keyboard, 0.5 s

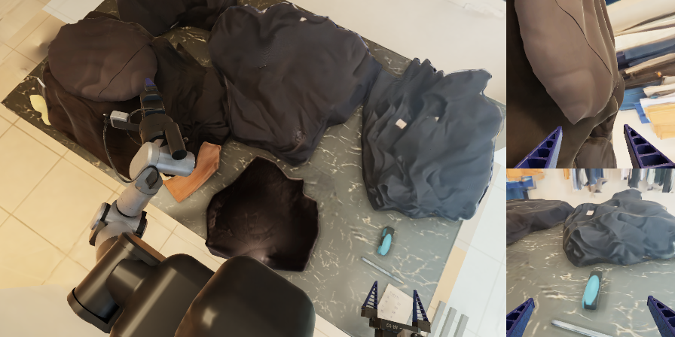R 384 866 -58, 22 10 97, 97 0 -22, 102. L -307 756 492, -39 27 88, 19 -91 36, 58. Camera 981, 0 95 31, 100 0 0

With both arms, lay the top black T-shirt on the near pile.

R> d1 r1 w1 L> d5 f36 s2 i13 q15 l15 x6
